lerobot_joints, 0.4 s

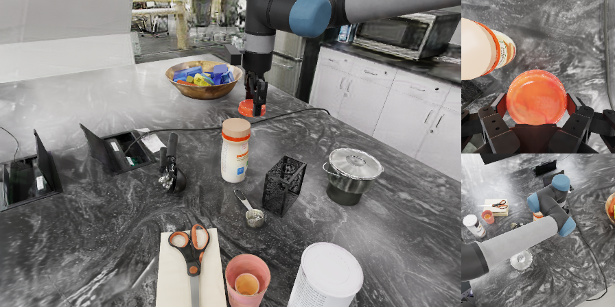R joints -195 -57 75 -108 -90 -59, 714 -48 173, 0 0 -100, 70 -72 0, 75. Camera 390 577 504, 43 -69 -58, -83 -55 4
{"j1.pos": -194.7, "j2.pos": -57.5, "j3.pos": 75.2, "j4.pos": -107.9, "j5.pos": -90.0, "j6.pos": -59.0, "grip.pos": 88}

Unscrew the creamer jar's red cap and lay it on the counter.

{"j1.pos": -197.4, "j2.pos": -50.7, "j3.pos": 85.6, "j4.pos": -124.6, "j5.pos": -90.0, "j6.pos": -47.3, "grip.pos": 41}
